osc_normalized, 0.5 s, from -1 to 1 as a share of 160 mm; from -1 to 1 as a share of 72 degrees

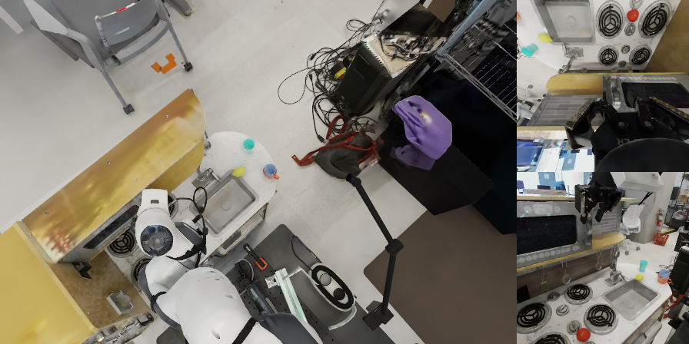R 638 36 429, 48 3 -87, -7 100 0, 52. Camera 284 -105 1478, 21 -17 -96, -64 -77 0

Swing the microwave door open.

[-0.002, -0.003, 0.007, -0.003, 0.000, -0.001, 1.00]
